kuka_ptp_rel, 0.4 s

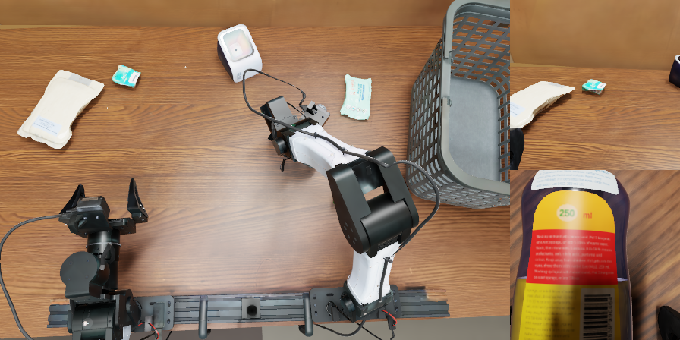R joints 22 117 67 -29 24 57, 397 -166 18, 36 -30 -88, -62 -78 2, 88. L joints 3 1 0 -5 0 -2, 244 259 190, 99 6 -9, 6 -100 3, 98. Camera 50 -2 903, 30 -4 -95, -5 -100 3

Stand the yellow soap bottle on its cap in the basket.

R: PTP_REL {A1 6.16, A2 1.35, A3 -6.65, A4 12.61, A5 15.43, A6 2.22}
